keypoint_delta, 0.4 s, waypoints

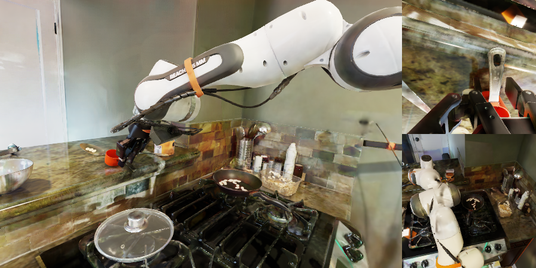R -227 233 628, -41 90 15, -35 -1 -94, 37. Camera 425, 1 19 98, 100 -8 0

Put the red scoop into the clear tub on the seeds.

R502499499499500495502500504
